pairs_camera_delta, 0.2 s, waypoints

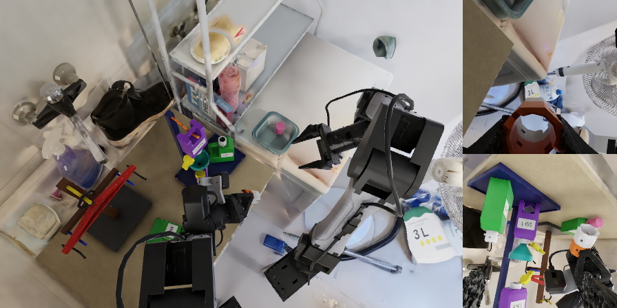R 182 1 801, -78 30 55, 18 95 -26, 70. L 39 118 813, 67 -32 67, 64 -19 -74, 32. Camera 987, 0 -39 -92

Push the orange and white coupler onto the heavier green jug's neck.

R: position x=-45 y=+39 z=-19 rotation rx=-11.9 ry=-11.4 rz=+4.7 grip=+1 | L: position x=-10 y=+5 z=-29 rotation rx=-1.4 ry=+9.9 rz=-7.4 grip=-32
